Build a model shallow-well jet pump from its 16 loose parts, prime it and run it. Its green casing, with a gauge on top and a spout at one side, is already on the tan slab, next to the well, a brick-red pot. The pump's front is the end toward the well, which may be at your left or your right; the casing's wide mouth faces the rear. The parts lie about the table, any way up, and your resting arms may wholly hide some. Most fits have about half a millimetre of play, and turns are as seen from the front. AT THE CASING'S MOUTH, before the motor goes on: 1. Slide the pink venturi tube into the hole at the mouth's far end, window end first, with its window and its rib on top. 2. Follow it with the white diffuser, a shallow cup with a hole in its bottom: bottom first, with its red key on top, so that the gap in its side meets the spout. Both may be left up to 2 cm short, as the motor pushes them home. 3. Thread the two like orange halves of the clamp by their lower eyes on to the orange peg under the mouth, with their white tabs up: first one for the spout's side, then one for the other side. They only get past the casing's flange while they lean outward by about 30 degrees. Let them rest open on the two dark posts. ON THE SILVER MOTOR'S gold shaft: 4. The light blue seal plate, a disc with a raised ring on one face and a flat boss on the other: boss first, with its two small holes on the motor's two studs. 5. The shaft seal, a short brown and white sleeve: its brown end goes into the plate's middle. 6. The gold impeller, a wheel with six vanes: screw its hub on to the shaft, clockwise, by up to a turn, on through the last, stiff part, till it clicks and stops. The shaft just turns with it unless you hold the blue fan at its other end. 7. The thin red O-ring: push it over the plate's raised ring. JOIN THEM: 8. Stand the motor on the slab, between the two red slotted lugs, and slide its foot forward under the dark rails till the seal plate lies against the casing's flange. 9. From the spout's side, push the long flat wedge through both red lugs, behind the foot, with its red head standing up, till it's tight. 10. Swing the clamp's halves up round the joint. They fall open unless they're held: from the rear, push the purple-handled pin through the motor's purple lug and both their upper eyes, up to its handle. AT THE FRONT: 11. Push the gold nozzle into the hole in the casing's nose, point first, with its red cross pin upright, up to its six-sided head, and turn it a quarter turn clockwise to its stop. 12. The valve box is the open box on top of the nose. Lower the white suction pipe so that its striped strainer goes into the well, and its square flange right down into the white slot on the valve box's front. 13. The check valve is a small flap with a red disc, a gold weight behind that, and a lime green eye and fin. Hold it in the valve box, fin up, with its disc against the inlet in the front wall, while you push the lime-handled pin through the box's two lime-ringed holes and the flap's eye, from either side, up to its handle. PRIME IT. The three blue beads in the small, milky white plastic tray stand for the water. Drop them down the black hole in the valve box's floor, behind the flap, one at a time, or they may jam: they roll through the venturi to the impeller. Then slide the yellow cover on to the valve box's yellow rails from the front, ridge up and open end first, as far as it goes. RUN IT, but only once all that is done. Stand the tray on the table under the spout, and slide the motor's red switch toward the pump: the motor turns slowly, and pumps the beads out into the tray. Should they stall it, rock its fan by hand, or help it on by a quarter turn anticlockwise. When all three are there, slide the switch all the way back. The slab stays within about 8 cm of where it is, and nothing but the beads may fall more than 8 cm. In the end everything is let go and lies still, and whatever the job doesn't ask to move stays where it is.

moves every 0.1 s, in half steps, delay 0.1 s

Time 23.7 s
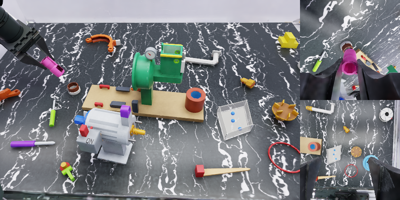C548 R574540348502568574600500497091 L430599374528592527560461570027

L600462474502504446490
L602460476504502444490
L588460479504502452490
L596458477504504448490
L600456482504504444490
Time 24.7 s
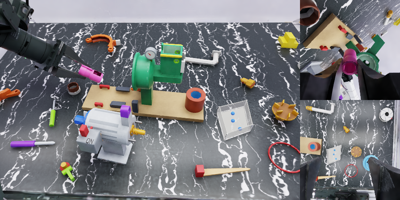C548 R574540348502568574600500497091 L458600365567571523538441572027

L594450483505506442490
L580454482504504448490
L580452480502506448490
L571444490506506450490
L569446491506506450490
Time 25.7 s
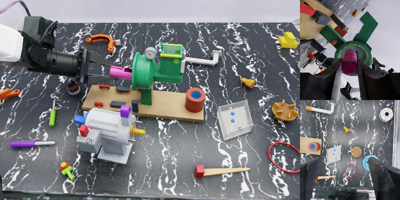C548 R574540348502568574600500497091 L479596362587543525514430570027

L531478484497510482490
L529482482495510482490
L530486480495510484490
L526488480495510484490
L520488481495510486490
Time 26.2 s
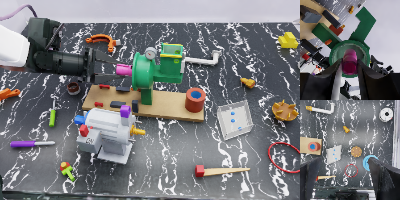C548 R574540348502568574600500497091 L483595362588539525511429570028

L513488485495510488490
L511488483495510490490
L511488483495510490490
L512488481497510490490
L509490483497510492490
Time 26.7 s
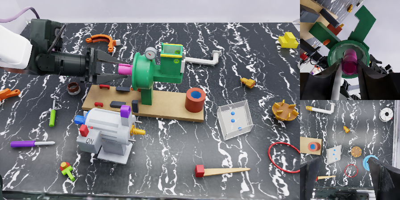C548 R574540348502568574600500497091 L483594362590537525510429570028

L507494485496508494490
L503498492498506496490
L500500496
hold
hold
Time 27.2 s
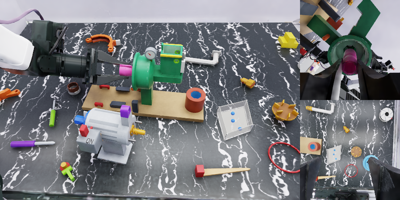C548 R574540348502568574600500497091 L484594359592534520510430571028

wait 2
L504500500
L510500499
L516500499
L518502499
L512504501
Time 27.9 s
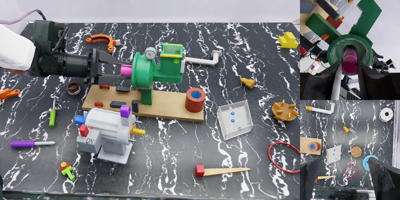C548 R574540348502568574600500497091 L486593359592533519511429570028

L504506504
L499508508498494504490
L499508508500494504490
L499508508500494504490
L499508508500494504490
L499508508500494504490
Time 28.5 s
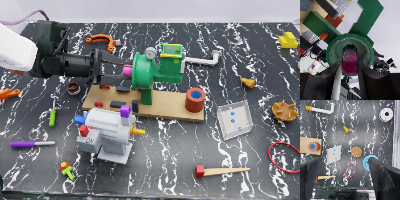C548 R574540348502568574600500497091 L487593358592533519511429570028

L500506506
L500504504
hold
hold
hold
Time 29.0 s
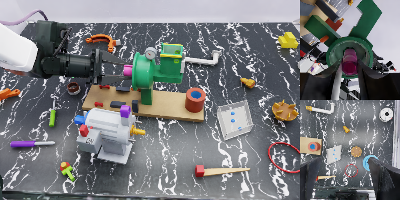C548 R574540348502568574600500497091 L487594359591535521510429570028

hold
L502500498
L506500498
L508500499
L510500499
L510500501
L510502501
L508500501
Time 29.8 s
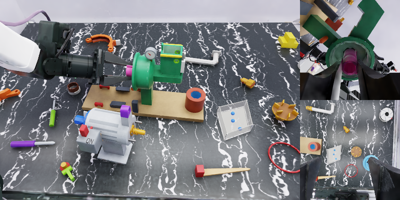C548 R574540348502568574600500497091 L489594359591535521511429570028

L504500500
hold
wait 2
L510500499
L520500498
L518500497
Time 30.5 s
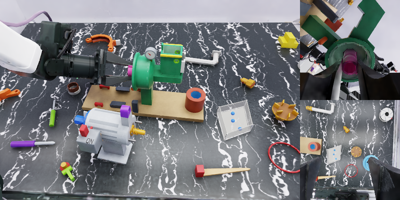C548 R574540348502568574600500497091 L490594359591535521511429570028

L520500498
L518500497
L520500498
L520500498
L518500497
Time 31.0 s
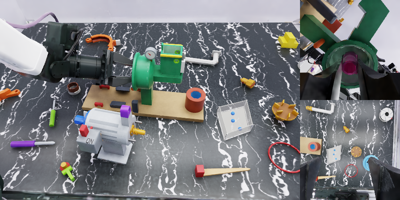C548 R574540348502568574600500497091 L494594358591535521511429570028

L520498498
L516500497
L510500499
L506500500
hold
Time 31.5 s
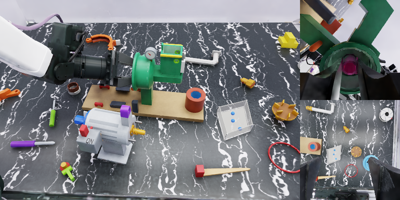C548 R574540348502568574600500497091 L497594358591535521510429570028

hold
R515522513502504498500 L502500500500500498514
R530544526502510498500 L502498500500500498508
R543564540504514498500 L502498500500500498507
R552572548506518498500 L484498503
R552568554510518497500 L469498506
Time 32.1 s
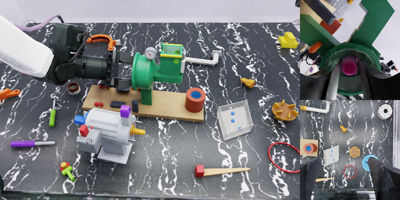C548 R578549350507570571600500491091 L497594358592534521510429570036

R552558558514520497500 L455500508
R554556558514522495500 L447500506
R557556561517524493500 L446500500
R559560561515526493500 L452498492
R561568561512530495500 L467496487500506500500
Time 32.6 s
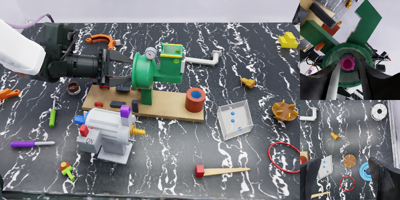C548 R586561358515566573598499481091 L489595361591534524508430570036

R563572561512532495500 L481492486500508500500
R564570559512532495500 L491488485502508498500
R566570557512534495500 L493486487502506498500
R566568557512534495500 L495482490502506496500
R566568555514536495500 L493482491502504496500
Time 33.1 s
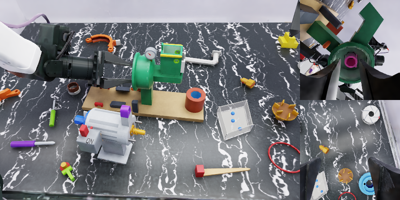C548 R595574367527564572594498466091 L488596360591535522510430571036

R566572551513536493500 L494482494
R566572549515538493500 L494484496
R568568548515538493500 L498490498
R571568546515540493500
R571568546515540493500
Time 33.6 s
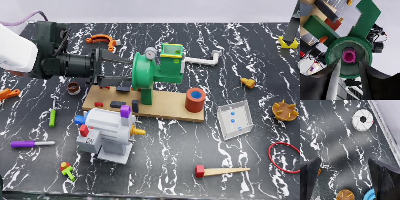C548 R603587376540561568587498452091 L487594359592533521510429570036

R569568542515540493500 L500504500
R569572540513540493500 L500504500
R569570538513542493500 L500504500
R567562535513540493500
R556536528515534493500
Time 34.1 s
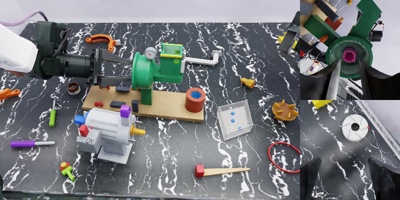C548 R612602383553559561577497436091 L487594359592533521510429570036

R554512530517530493500
R552498532519528491500
R550500532517526491500
R546510524513524493500
R539514513508522495500
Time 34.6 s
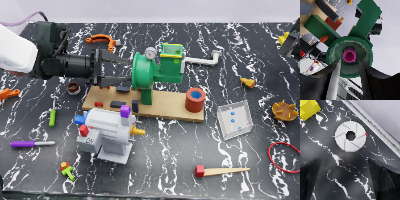C548 R618609388562556555567499426091 L487594359592533521510429570036

R535508511508520495500
R535502513508518495500
R533502513509518493500
R533506511508518495500
R532506507506516494500
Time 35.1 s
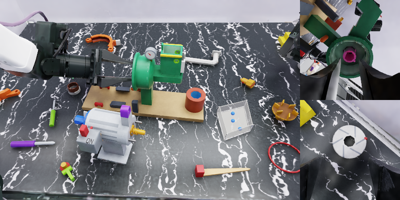C548 R621612391565554553563500422091 L487594359592533521510429570035

R528504504506514494500
R526498502504512494500
R522494502504510494500
R522494502504510494500
R520496500504510494500
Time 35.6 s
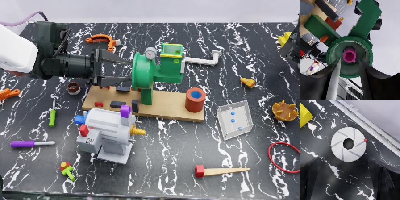C548 R622613391567554552561500421091 L487594359592533521510429570035

R520496500504510494500
R518498499502508496500
R512498501502506498500
R506498500
hold
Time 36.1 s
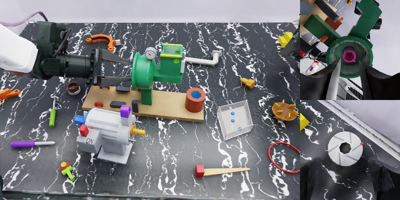C548 R625612391570551550558500418091 L487594359592533521510429570035

hold
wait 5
R508510505
R513518511
R519522516
R517516513500500500500
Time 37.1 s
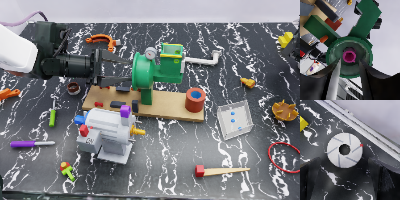C548 R626615392571551549557500418091 L487594359592534522509429570035

R515510513
R511502515
R513502519
R513506517500498500500
R515510515
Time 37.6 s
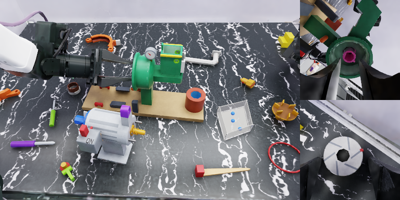C548 R629617393571551548555500417091 L487594359592534522509429570035

R513510515
R507506511
R503502508
R501498508
R500498506
